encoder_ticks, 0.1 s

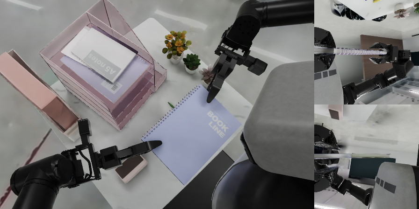R joints 105 -117 -83 -95 80 -56 -65, 270 -112 272, -37 93 -5, -14 0 99, 37. L joints 89 122 61 -95 108 49 -66, 275 92 270, -40 -92 -6, -14 0 99, 9. Camera 153 204 970, 29 -26 -92, -67 -74 0
3247,716,1098,962,2953,1405,1306,37,3060,3436,2742,965,3280,2605,1297,9

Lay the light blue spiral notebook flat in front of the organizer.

3239,725,1100,982,2990,1396,1260,38,3060,3436,2742,965,3280,2605,1297,0
